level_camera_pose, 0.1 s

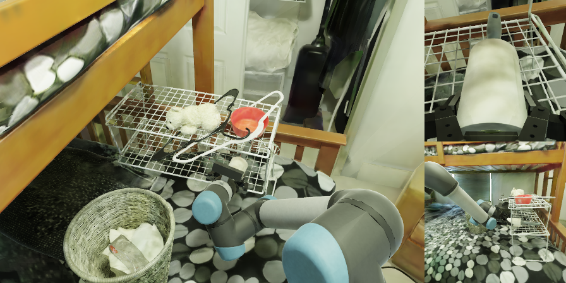R 70 792 752, 30 46 83, 91 12 -39, 55. Camera 989, 0 65 76, 100 0 0
R517698438530546583591512461055

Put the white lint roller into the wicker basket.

R517696435528548583592512462015
